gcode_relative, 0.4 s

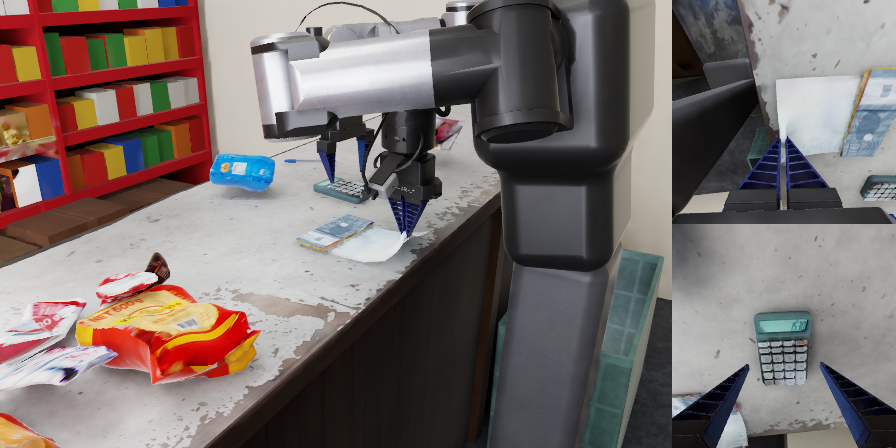R 458 -190 48, 0 0 -100, -15 -99 0, 103. L 206 31 45, 0 0 -100, 100 -10 0, 8. Camera -203 936 470, 48 -79 -39, -85 -52 1

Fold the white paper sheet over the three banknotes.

T1 G91 G1 X0.0 Y0.0 Z0.0 A0.0 B0.0 C0.0 S103.4
T2 G91 G1 X4.6 Y-0.3 Z9.1 A0.1 B0.2 C-0.1 S0.0
